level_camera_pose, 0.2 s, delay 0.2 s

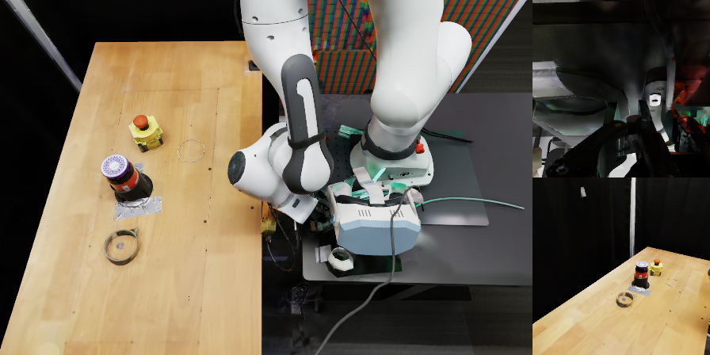R 174 853 319, 70 71 -5, 7 0 100, 18. Camera 865, 0 89 45, 100 0 0
R543713330570571495507500600018

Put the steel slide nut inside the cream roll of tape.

R544712330570571495507500600000
